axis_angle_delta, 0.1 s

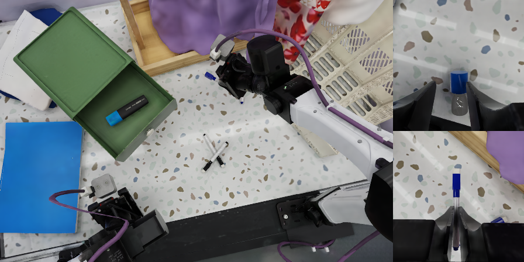R 393 -122 86, 55 54 -64, 70 -71 0, 8. L 122 209 45, 60 23 -77, 28 -96 -7, 44. Camera 147 -4 758, 18 -3 -98, -21 -98 0

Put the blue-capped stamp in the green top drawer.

right position: -0.2 1.2 5.0; rotation: 0.00 -0.62 0.79 7.5; gripper: 0.0
left position: 0.7 -0.9 -0.7; rotation: -0.95 -0.32 0.06 7.8; gripper: 4.4
